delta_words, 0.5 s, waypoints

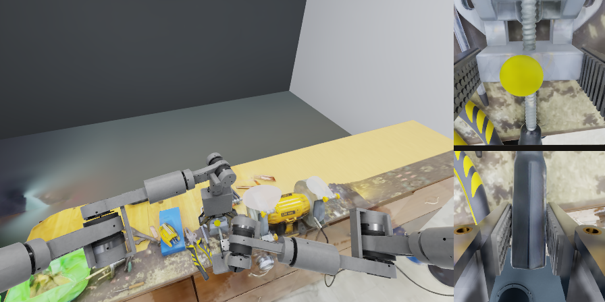R -5 726 321, -9 90 42, 98 0 20, 24. L -30 722 439, 1 100 0, 98 -1 21, 66. Base. Camera 761, 0 64 77, 100 0 0

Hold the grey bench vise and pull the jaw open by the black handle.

R near 2 tipaway 0 close 8 L left 1 away 1 cw 2 open 15 B500500500
